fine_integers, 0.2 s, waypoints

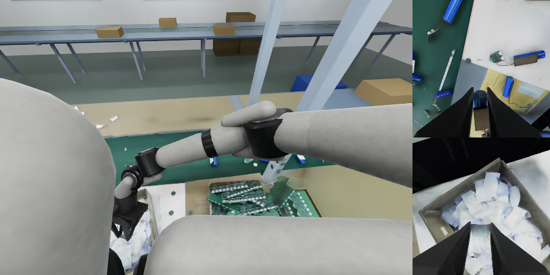R 169 296 101, -57 12 -81, 22 97 -1, 28. L 251 594 143, 13 4 -99, -89 -44 -13, 19. Base. Camera 66 62 612, 70 1 -72, 2 -100 0
16905,29561,10111,-2873,-25011,-768,2767,25062,59388,14339,-25778,16096,-1363,1867,0,0,0

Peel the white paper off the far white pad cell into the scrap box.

16907,29759,9896,-2731,-25112,-863,2426,22715,62319,11764,-24978,16574,-1358,0,0,0,0
